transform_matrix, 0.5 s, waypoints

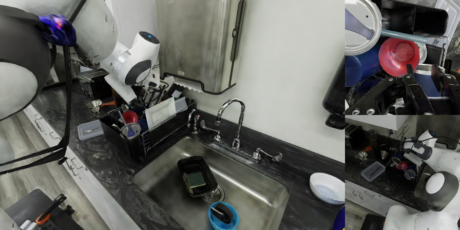R 551 81 243, 8 51 -86, 8 85 52, 32. Camera 71 -457 597, 73 46 -51, 52 -85 -2
matrix: -0.993 0.085 0.076 0.551 0.112 0.851 0.513 0.081 -0.022 0.518 -0.855 0.243; gripper: 0.032

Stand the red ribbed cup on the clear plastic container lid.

matrix: -0.997 0.054 0.064 0.553 0.080 0.838 0.540 0.117 -0.024 0.543 -0.839 0.189
